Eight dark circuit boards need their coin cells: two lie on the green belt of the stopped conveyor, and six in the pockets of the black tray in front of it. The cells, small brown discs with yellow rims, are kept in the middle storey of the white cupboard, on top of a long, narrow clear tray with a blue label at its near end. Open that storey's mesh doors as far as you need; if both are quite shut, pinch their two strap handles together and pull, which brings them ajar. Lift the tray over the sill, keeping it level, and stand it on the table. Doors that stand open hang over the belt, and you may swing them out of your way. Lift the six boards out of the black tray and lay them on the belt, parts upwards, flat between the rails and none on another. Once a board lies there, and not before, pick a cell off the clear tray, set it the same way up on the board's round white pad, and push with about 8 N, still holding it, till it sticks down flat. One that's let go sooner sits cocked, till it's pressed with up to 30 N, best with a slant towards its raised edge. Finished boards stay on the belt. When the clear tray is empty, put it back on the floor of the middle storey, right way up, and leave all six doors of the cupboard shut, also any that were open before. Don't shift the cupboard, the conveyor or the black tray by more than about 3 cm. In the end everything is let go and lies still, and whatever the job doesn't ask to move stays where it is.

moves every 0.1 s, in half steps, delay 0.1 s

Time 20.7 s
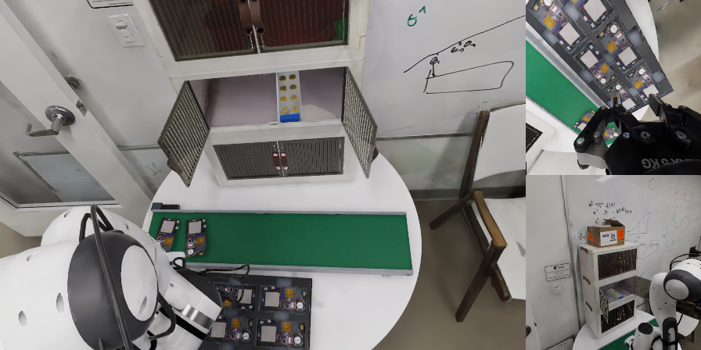C557 R411751313494599510438504422056e432588276

R402632472480406489517
R413634477484422493519
R423636479484436496513
R446632484490458499500
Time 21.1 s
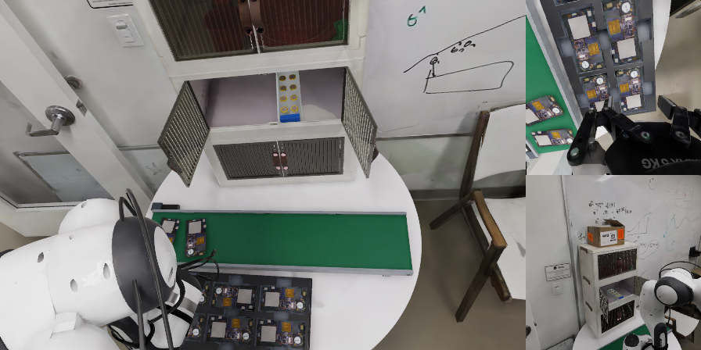C557 R400765309499600500477499403082e431600285

R463626486492474500500
R476608490494486500500
R483592492496492501500
R486568492499494501500
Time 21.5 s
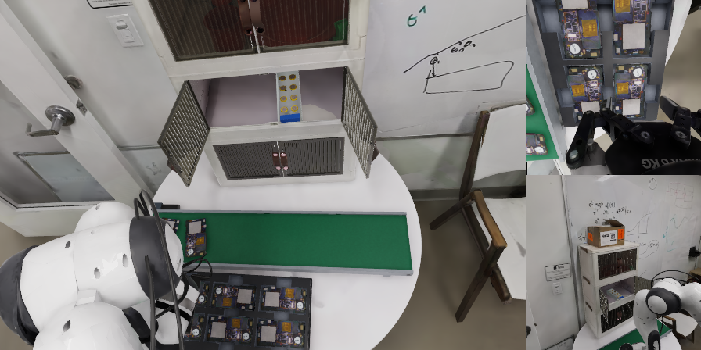C557 R396778308500600496489496401084e428611291

R486548492499494501500
R484536490
R483528489
R484528488
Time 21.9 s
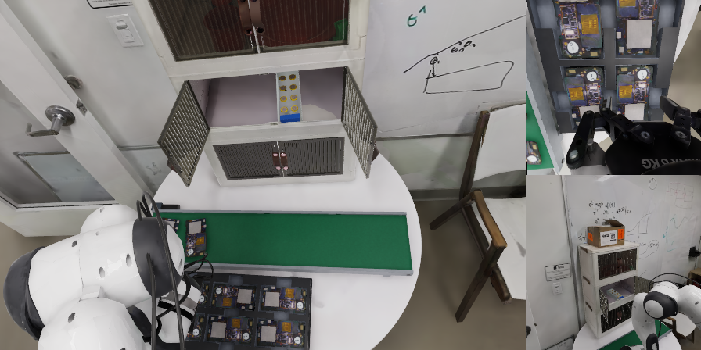C557 R396782309501600496490496401084e427616293

R486528486
R487526487
R491520492
R496512496
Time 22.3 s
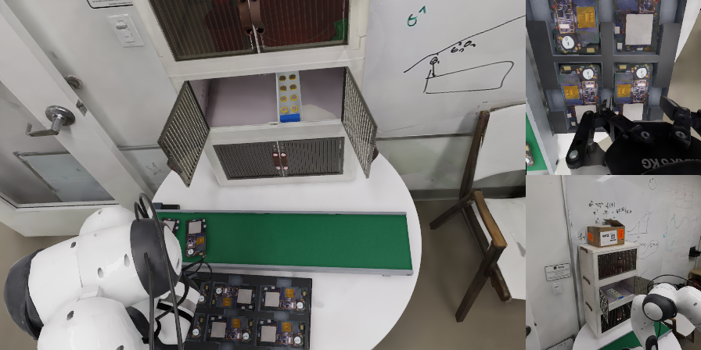C557 R394784308500600495492495400084e425618293

R499504501
R500498503
R500494503
R501494501
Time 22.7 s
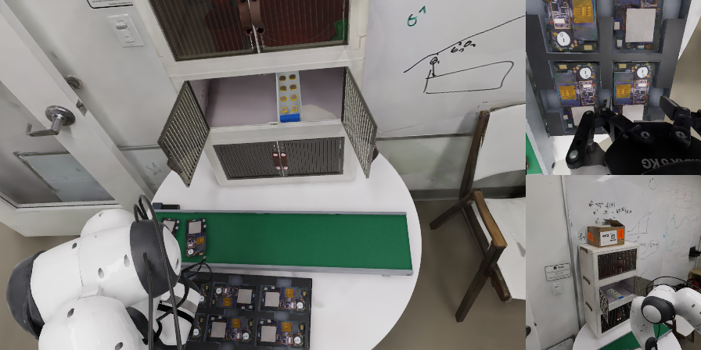C557 R394786307500600495492495400084e424620293

R501494499
R501494499
R501494499
R501494499
R501494499
R501494499
R501502499
R501508496
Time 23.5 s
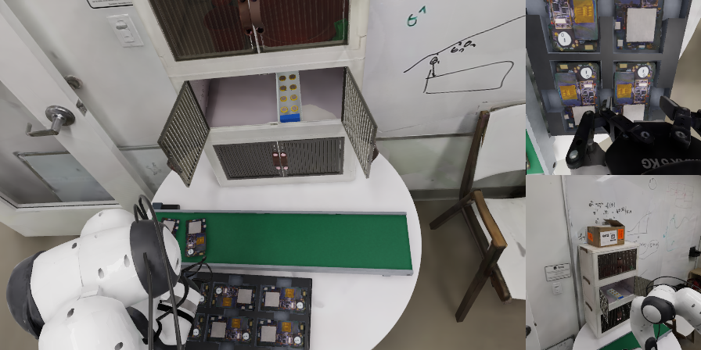C557 R394786308500600495492495400084e424620293

R501516496
R501524496500502500500
R500522494
R500522494
R497520494
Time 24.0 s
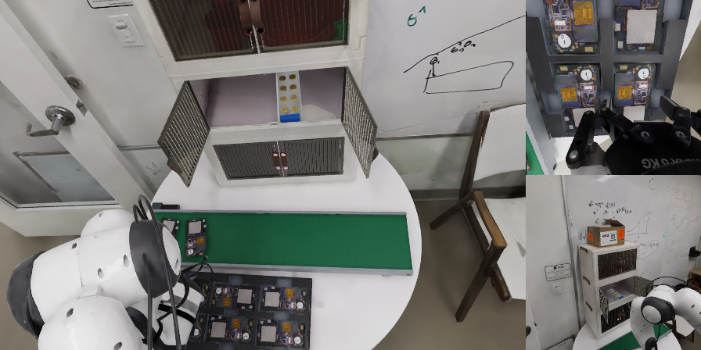C557 R394787308499600495492495400084e424620293

R496518496
R496516499
R496516499
R496516499
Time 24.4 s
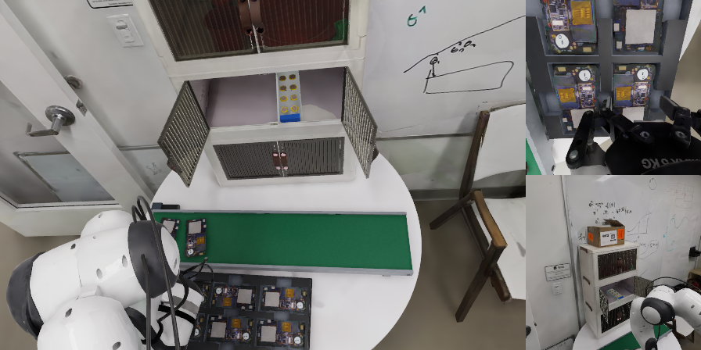C557 R395787307499600495492495400084e424621293

R496512501
R496508501
R497504503
hold
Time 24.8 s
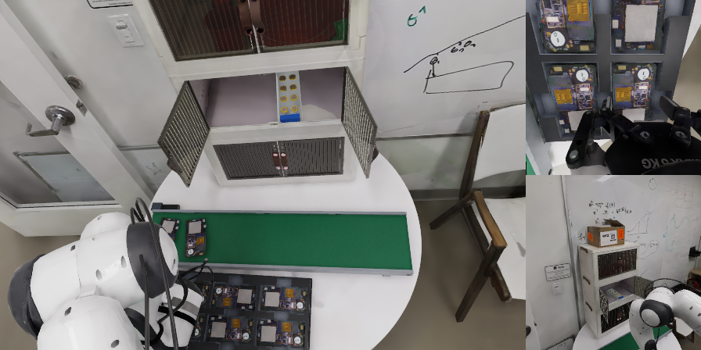C557 R394789307500600495492495400084e423622293

hold
hold
hold
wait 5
R501498499500500500460
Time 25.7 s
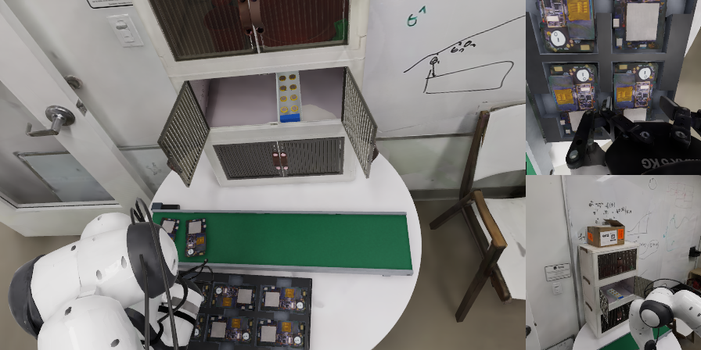C557 R394789307499600495491495401084e422623294

R501498499500500500460
R501498499500500500460
R501498499500500500470
R501460499500500500473
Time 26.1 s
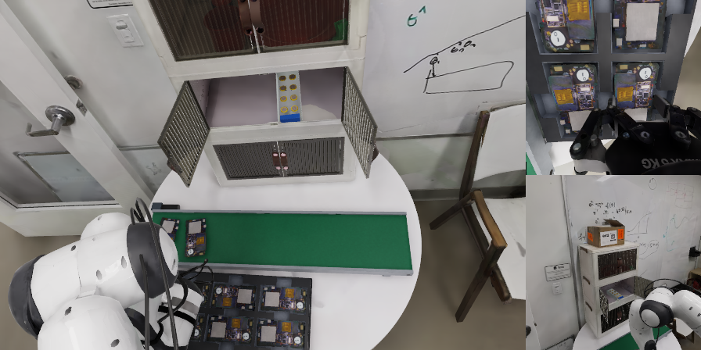C557 R394789307499600495491495401068e423622293

R501422499500500500473
R509388506500504500473
R517362511500508500490
R557384544499534496490
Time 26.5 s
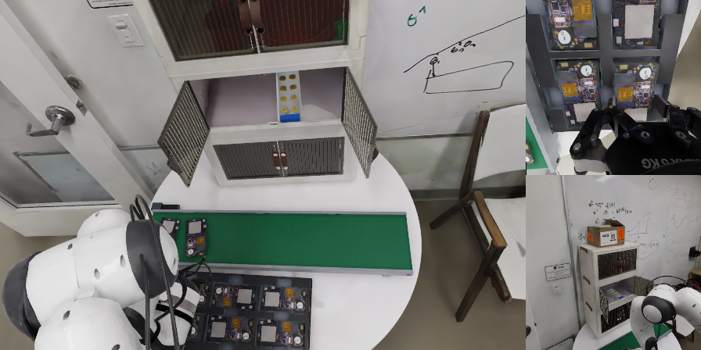C557 R392783308498600496489496401068e425617292

R593414573497556497490
R619448596496574496490
R628474607494584500490
R625488613494588500490
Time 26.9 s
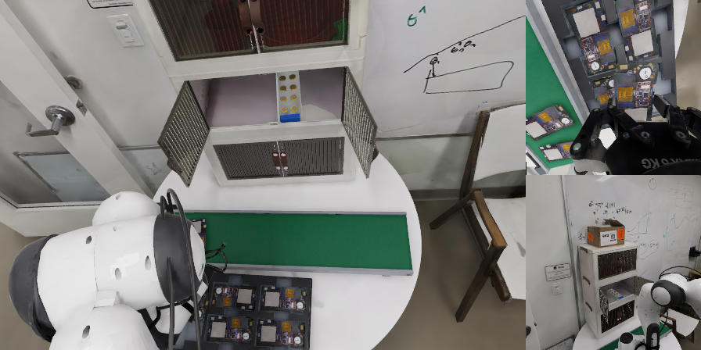C557 R405771321498600498460497408068e438607290

R615494620494590500490
R607498626496592501490
R600504627496594501490
R597510627494596503490
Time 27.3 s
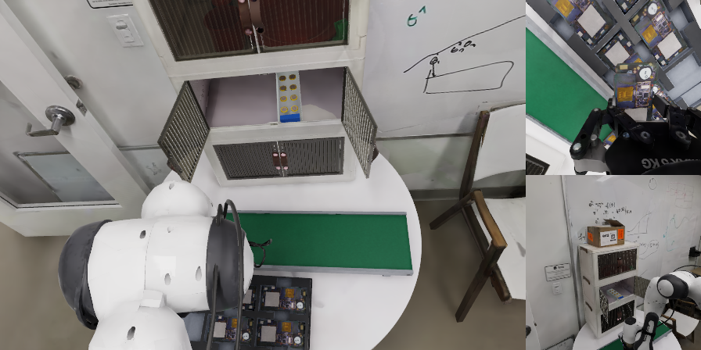C557 R425768339497600500423498436068e452607291

R597514630494596503490
R597516630494594506490
R595518631494594506490
R572544603494572506490
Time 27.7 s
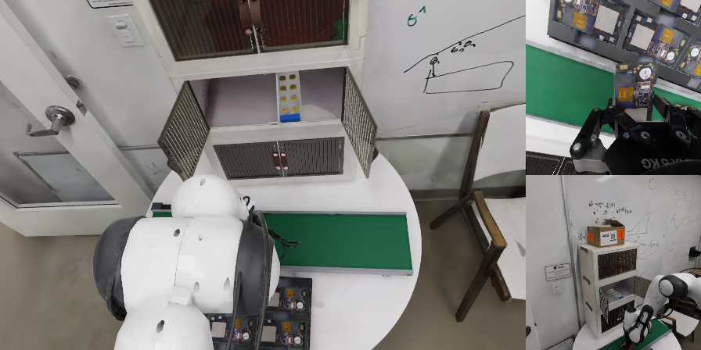C557 R442768358497600501402498480068e459612292

R548568574494552506490
R519578541494530503490
R503576520494516503490
R496554510494508503490
